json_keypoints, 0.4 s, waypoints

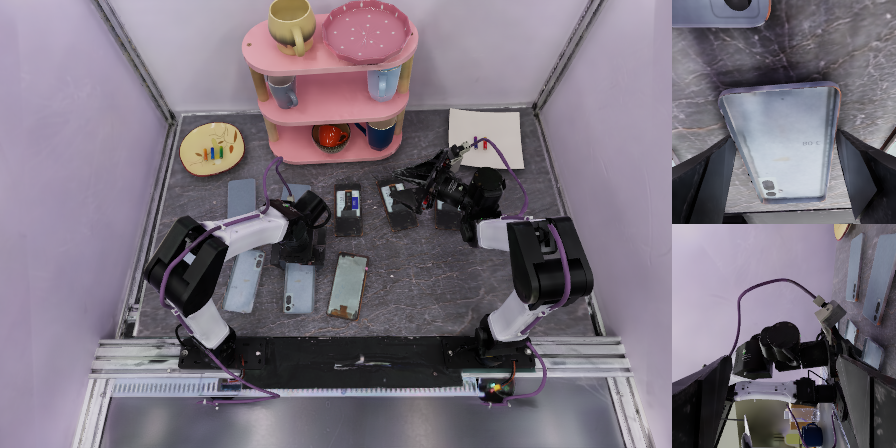R 341 -108 203, 50 87 1, 1 0 -100, 85. L 218 132 18, 14 0 -99, -6 -100 -1, 80. Camera -166 -2 989, 46 4 -89, 0 -100 -4
{"right": {"points": [280.6, -212.3, 202.3, 340.0, -108.5, 255.4, 341.1, -108.3, 150.7]}, "left": {"points": [200.8, 131.7, 136.5, 215.0, 82.1, 17.1, 221.2, 182.3, 18.4]}}

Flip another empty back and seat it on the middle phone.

{"right": {"points": [290.0, -203.3, 199.9, 342.1, -95.2, 252.7, 341.7, -95.0, 147.3]}, "left": {"points": [216.8, 135.7, 187.6, 244.9, 63.1, 86.3, 240.6, 147.7, 62.6]}}
